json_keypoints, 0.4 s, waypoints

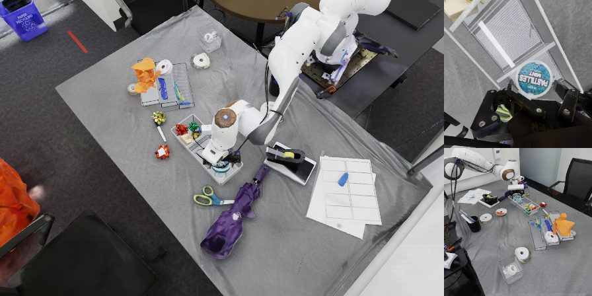R 800 76 38, 7 1 -100, -79 61 -5, 88. Camera 1107 418 1129, -30 -33 -89, -74 67 0
{"arm": {"points": [791.0, 75.3, 158.1, 842.3, 43.1, 41.2, 756.9, 109.3, 35.6]}}

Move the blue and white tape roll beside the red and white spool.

{"arm": {"points": [789.5, 75.7, 146.6, 841.9, 43.0, 30.4, 756.9, 109.0, 23.5]}}
